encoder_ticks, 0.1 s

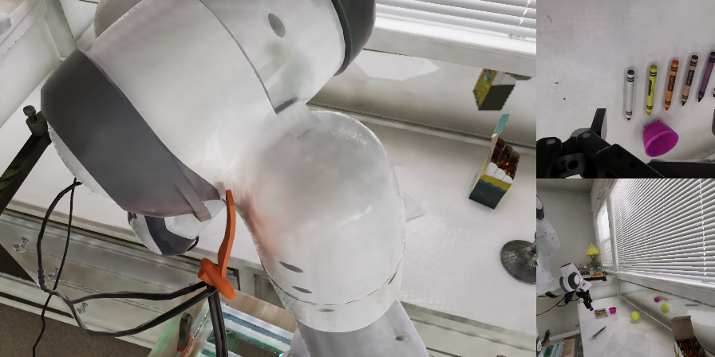R joints -46 -13 109 -162 -8 192 78, 244 412 101, 34 32 -88, -1 94 34, 88. Camera -219 -1 846, 56 24 -79, 40 -92 0
1523,1896,3284,209,1956,4234,2932,88

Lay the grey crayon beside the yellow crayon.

done
